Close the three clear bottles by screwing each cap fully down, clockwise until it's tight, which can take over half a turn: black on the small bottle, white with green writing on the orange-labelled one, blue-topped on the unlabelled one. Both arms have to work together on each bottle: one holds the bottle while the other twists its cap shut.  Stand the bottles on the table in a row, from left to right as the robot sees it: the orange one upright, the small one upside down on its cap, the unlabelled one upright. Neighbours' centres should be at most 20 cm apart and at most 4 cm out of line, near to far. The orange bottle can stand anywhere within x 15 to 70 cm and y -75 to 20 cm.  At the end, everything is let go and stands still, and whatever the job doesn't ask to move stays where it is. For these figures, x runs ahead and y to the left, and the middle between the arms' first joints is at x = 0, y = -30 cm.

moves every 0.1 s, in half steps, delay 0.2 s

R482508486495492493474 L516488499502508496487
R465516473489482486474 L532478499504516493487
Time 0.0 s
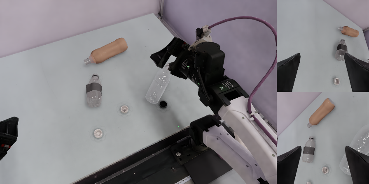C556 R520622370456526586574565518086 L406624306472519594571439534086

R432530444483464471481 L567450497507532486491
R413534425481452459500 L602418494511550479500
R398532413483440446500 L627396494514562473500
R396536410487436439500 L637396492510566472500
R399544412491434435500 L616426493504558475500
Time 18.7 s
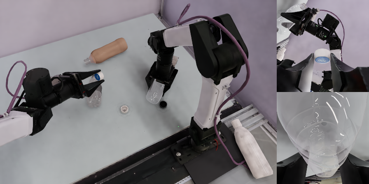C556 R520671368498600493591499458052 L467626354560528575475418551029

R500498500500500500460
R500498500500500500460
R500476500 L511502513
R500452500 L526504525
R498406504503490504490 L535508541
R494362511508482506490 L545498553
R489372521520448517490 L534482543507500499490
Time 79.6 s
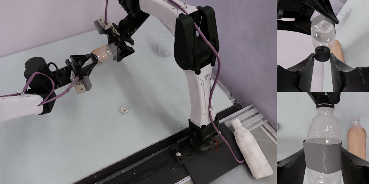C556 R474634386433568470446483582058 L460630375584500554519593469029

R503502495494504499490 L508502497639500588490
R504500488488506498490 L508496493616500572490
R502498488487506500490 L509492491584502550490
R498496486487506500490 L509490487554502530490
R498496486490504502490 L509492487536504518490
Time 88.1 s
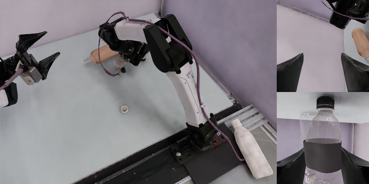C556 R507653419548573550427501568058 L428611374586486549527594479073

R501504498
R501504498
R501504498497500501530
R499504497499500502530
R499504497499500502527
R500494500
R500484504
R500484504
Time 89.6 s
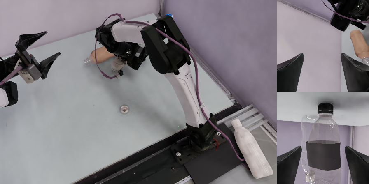C556 R500652414545574549426501567086 L430611375585485551534589469073

R468486335476544573500 L523512516474504475500
R480494325469552581500 L509504514486502484500
R479502323462556582500 L503502511494502490500
R473512322456556581500 L504500509
R463514319451554576500 L504500509
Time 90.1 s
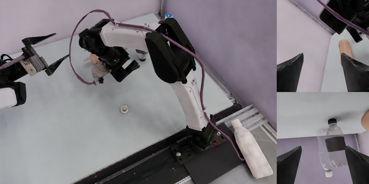C556 R492649386523591534442485580086 L435613376584481551545576454073

R460512317448552574500 L503502511
R460522333448548565500 L504502509
R463534346448544556500 L504502505
R466546397463532541500 L504500500
R466554440475522527500 L503498499
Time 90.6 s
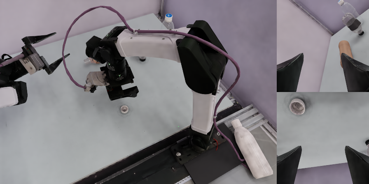C556 R491655353492600503472495596086 L435613377584480551546575453073

R466534474487512520500
R468514488493508517500
R476506490495506513500
R483504489494504508500
R489504487495504506500
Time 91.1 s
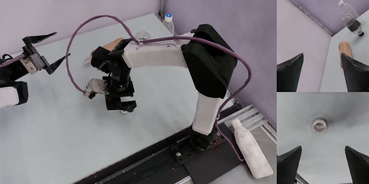C556 R488660349484599498478498598086 L435613377584480550546575453073

R489502487493504505500
R492502489495502504500
R496500491
R498500495
hold
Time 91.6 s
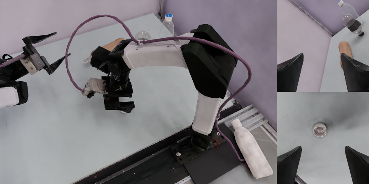C556 R486661348482598496480500598086 L435613377584480550546575453073

hold
hold
hold
R493512496500500500474
R487526491500500500474
R487538491500500500482
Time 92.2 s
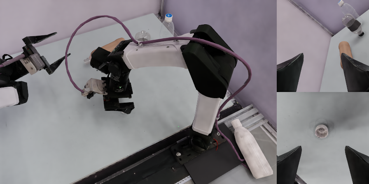C556 R486661348482598496480500598079 L435613377584480550546575453073

R490544493
R494544499
R495536502
R494530503
R495528504
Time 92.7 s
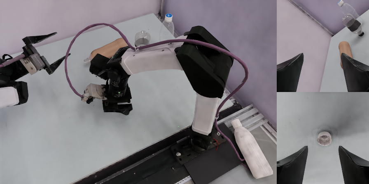C556 R485667346481598496480501598060 L435613377584480550546575453073

R498528504
R499530502
R499526502
R499520502
R499514502
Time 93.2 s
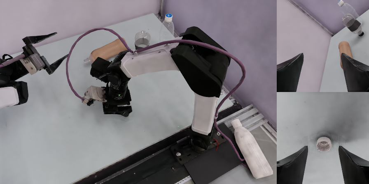C556 R484670346481598496480500598060 L435613377584480550546575453073

R501510503
R502510501
R503510499
R502510501
R502506501
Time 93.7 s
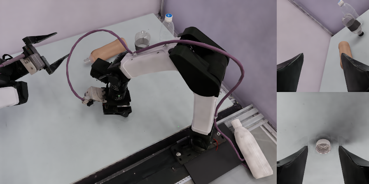C556 R484671346481598496480500598060 L435613377584480550546575453073

hold
hold
hold
hold
R501500503500500500460
R502500501500500500460
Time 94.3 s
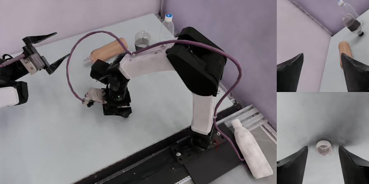C556 R484672346481598495480501598055 L435613377584480550546575453073

R502500501500500500460
R502500501500500500472
R502500501500500500472
R502500501500500500472
R502476501
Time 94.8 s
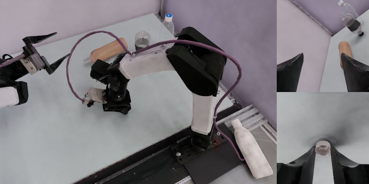C556 R484672346481598495480501598028 L435613377584480550546575453073

R500452500
R497402505498504504490
R487356511497508510490
R465330538482530531490
R451330556463550549490
R444352573439564561490
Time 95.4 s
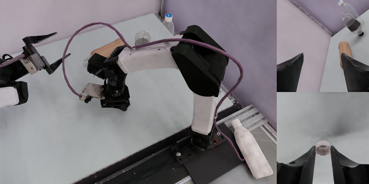C556 R480656350474597494486502599028 L435613377584480550546575453073

R437370573426566570490
R419380564417554574490
R407382562413546577490
R395372567414532579490
R391358576416524583490
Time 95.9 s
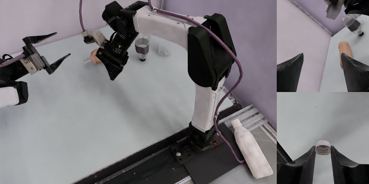C556 R470636369435573480520542589028 L435613377584480550546575453073

R396352579425512580490 L507498504490500493500
R404350576429502576490 L512496508481502484500
R425366558443494563490 L526494516461506466500
R443380545455488551490 L540488523444510451500
R469408520474488536490 L549486528451508456500
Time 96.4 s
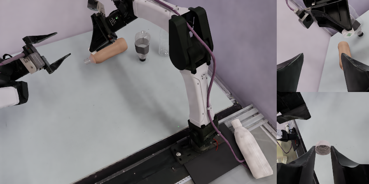C556 R453620385411535469509578562028 L436613378583479551549570449073

R486426509487488525490 L551484528464506470500
R500446500496490516490 L532488521478502482500
R502456501500492513490 L516492513488500489500
R504468502502494510490 L501500507490500493500
R504476502503496508490 L498502504494500495500
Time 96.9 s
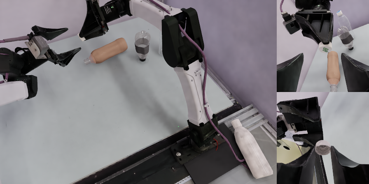C556 R448612388409520464498586552028 L444611382581475552557551436073

R504480502504496509490 L499500502496500495500
R503484504503498506490
R502490501 L500494500
R500494500 L500496500
L500496500
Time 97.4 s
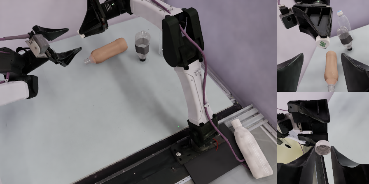C556 R449609388409516462494586551028 L444611383581475553558548434073

L500496500
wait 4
L510494503501502503500
L517492507
L526490511
L529496513
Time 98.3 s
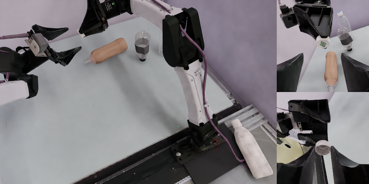C556 R449609388409516462493585552028 L444609383581474553558548434073

L528502515
L522506514
L518508514
L516508513
L518506514
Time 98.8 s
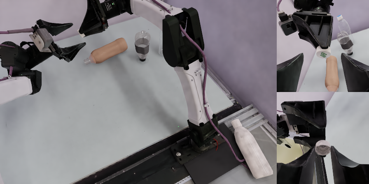C556 R449609388409516462493585552028 L448608385581474552558548434073

L517506511
L512508508
L509510505
L504510505
L505510503
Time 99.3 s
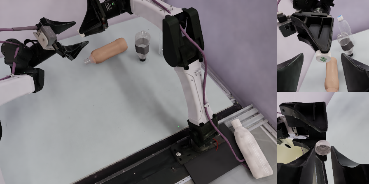C556 R449609388409516462493585552028 L450607386581474552558548434073

L505508503
L505508503
L504506500
hold
hold
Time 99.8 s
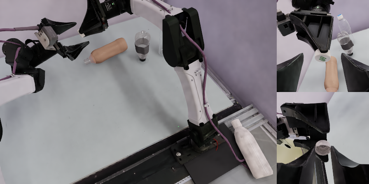C556 R449609388409516462493585552028 L451609387581475553558548434073

hold
hold
L498500499500502500460
L500500500500502500460
L498498499500502500460
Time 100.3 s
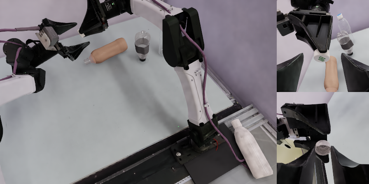C556 R449609388409516462494585552028 L451609387581475553558548434062

L498498499500502500464
L499496497500502500469
L499498497500502500472
L501498498500502500472
L501498498500502500472
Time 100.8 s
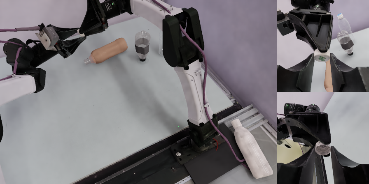C556 R449609388409516462494585552028 L451609387581475553558548434028

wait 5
R500502500500500500540
R500502500500500500540
R500502500500500500540
R500502500500500500522
R500502500500500500518
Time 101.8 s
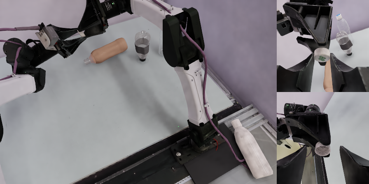C556 R449609388409516462494585552068 L451609386582476552557547432028

R500502500500500500512
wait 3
R517494511 L486504493495498497490
R532488521 L473508486488500494490
R548502538519502494500 L466520478451502477490
R558518557537504490500 L457528473419504460490
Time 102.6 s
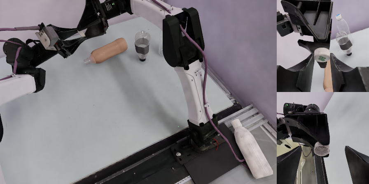C556 R451607389409517463494585553085 L451609386582476552557544431028

R549582571572502470500 L456528468390506443490
R536654573595502448500 L459516465374506430490
R533694571611494429500 L465510464365502421490
R538702569620482416500 L465514464361498416490
R547682574627466408500 L465524464356494412490
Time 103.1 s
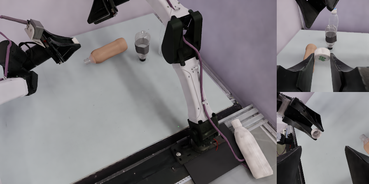C556 R458614403413546484506544589085 L443616383577486562559477422028

R557668581626454401500 L464530465356490409490
R569646588618444394500 L461530466359484407490
R579626591613436387500 L464526465361480403490
R573612594599432387500 L465520464365476403490
R568622591588432383500 L464514465368472402490
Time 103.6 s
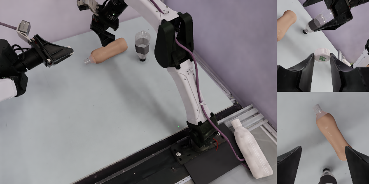C556 R465636414450585515482473595085 L436624379569505572529407478028

R541610582560450414500 L464512465374468403490
R519610568537468442500 L464512465380466406490
R507584551518484466500 L469508468400468419490
R504562531508492480500 L474504475418472433490
R505546516503496486500 L483496480446480456490
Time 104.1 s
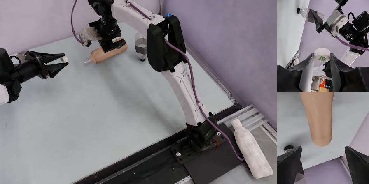C556 R471650424479592533447460575085 L430630375562523575476415547028

R505538512501498489500 L490488484468488474490
R505538507498500490500 L494484486484494487490
R506540505497500489500 L495482484493496492490
R505540503496500491500 L497482485
R504530502497500494500 L497480485
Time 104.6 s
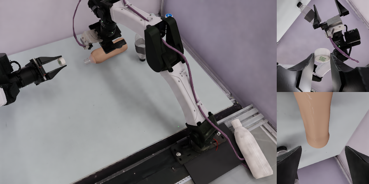C556 R471652426481592535445461574085 L429632374561528574461429559028

R502510501 L495480488
R500492500 L497486494
R499488502 L498498495
R499488502 L502508496
R497488501 L504510497
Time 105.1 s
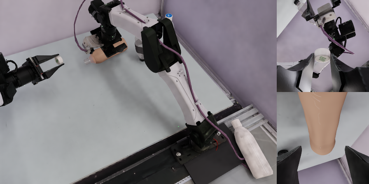C556 R471656426484593533444464574085 L428628373560527575459429558028

R498488499 L503504499
R498490499
R500490500
R500490500
R500490500
R498490499
R500490500
R500490500
R500492500
R500492500
R500492500
R500492500
R500492500
R500494500
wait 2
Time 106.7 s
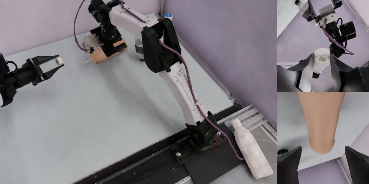C556 R471655426483593534444463574085 L428629372560527575459430558028

hold
hold
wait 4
R497520501500500500487
R495538502501502498487
R492552507501502498491
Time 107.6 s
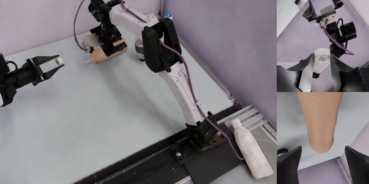C556 R471655426483592534444462574078 L428629372560527575459430558028

R491556509
R487556511
R489564508
R491572504494500495500
R495580502492502494500
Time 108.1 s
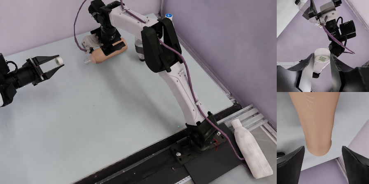C556 R470656428481591537445458573073 L428629372560527575459430558028

R496582500490500493500
R494576503494500495500
R493568505495500497500
R493564505495502497500
R495564502494502495500
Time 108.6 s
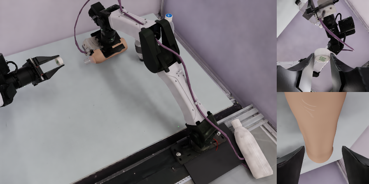C556 R469661429481591537445459573073 L428629372560527575459430559028

R498562499492502494500
R498556499494502495500
R498546499495500497500
R498542499
R498540499
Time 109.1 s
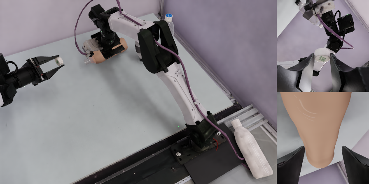C556 R469664429482592536445460573073 L428629372560527575459430559028

R499534497
R499520497
hold
R498492499
R498492499
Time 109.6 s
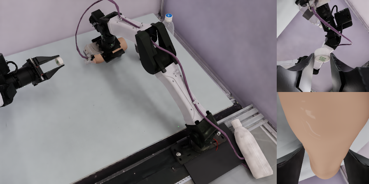C556 R469670429484593534444463574073 L428629372560527575459430559028

R498492499
R500494500
R501494498
R501494498
R501494498
R501494498
R501494498
R501494498500500500460
R501494498500500500460
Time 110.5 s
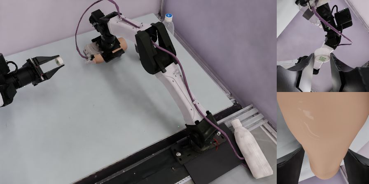C556 R469669429484593534444463574068 L428629372560527575459430559028

R501494498500500500460
R501494498500500500460
R501494498500500500460
R501496498500500500460
R501474498
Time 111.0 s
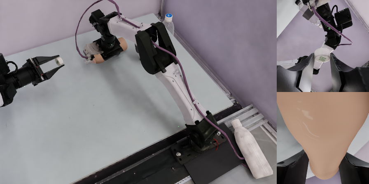C556 R469669429483592534445463574051 L428629372560527575459430559028

R501452498
R493420487503498508490
R482388479507496517490
R467390456513490536490
R452404432516486551490
R437422418520478566490
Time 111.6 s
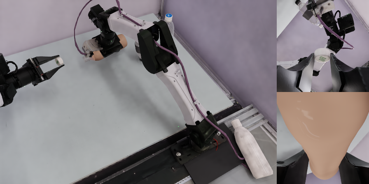C556 R469657424478591536446458573051 L428629372560527575459430559028

R409422428527474582490
R405430453527476577490
R410432474526480567490
R425442502520486549490
R444456512514492534490
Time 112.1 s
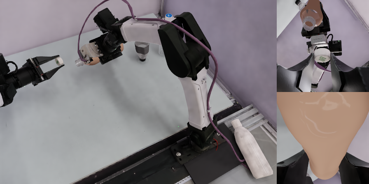C556 R463650408448576538454437563051 L428629372560527575459430559028

R463470515509494522490
R474480511506496514490
R480488508503496511490
R485490508504498509490
R487492507503498508490
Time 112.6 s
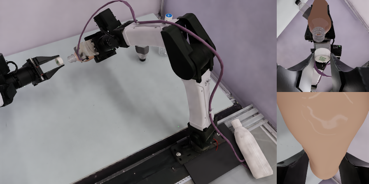C556 R457645408438568540460429558051 L428629372560527575459430559028

R491496504
R496502503
R500506500
R502508501
R504508500
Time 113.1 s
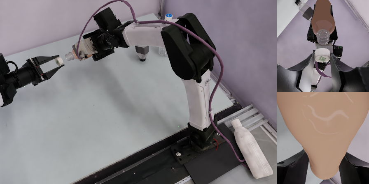C556 R455643409435564540462427557051 L428629372560527575459430558028

R504508500
R504508500
R503508499
R502506501
R500506500
R500506500
R500504500 L503504508503504499490
R502504501 L504508513504508497490
R502504501 L505512516506510497490
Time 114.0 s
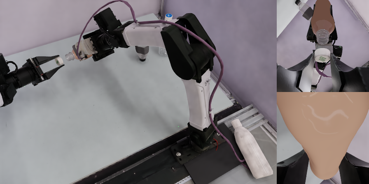C556 R455643409435565540462427557051 L428629372560527575459430558028

R500504500 L506512514506510497490
R500504500 L512504515508508497490
R500504500 L518496518508506497490
R502504501 L519492519507504499490
R502504501 L526494520505502498490
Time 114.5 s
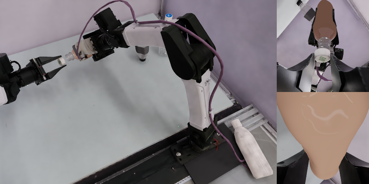C556 R455643409435565540462427557051 L428633376563526573460430559028

R502504501 L527496518
L523498516
L513498514
L508498511
L504498509
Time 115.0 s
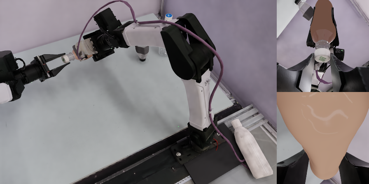C556 R455644409436565540462427557051 L432632378565524572462429559028

L504500509
L504500509
L503498508
L501498507
L498496504
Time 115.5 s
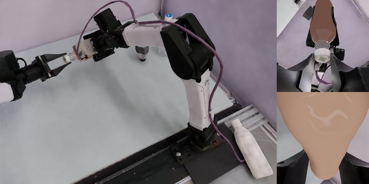C556 R456644409436565540462427557051 L433633379565524572461429559028

L496496503
L495496502
L496496500
L496496500
L496496500
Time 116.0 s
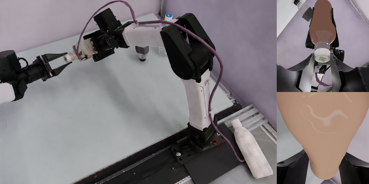C556 R456644409436565540462427558051 L433633380565524572461429559028

L497496501
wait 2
L505500507511504513490
L512502515521508524490
L511500514548518554490
L508500511570524582490
R496502491 L505502503587530601490
R494502490 L504502500597534613490
R494502490 L505502498601536618490
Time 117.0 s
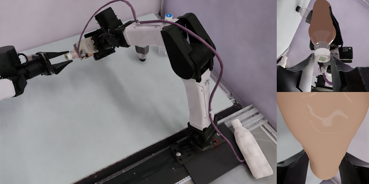C556 R457644411436565542464427558051 L433632382565523573489409539028

R492502489 L506500497604536621490
R492502489 L505498494605536622490
R493500492 L501494494605534624490
R491496495 L498488495606532625490
R492494498 L500488496608532626490
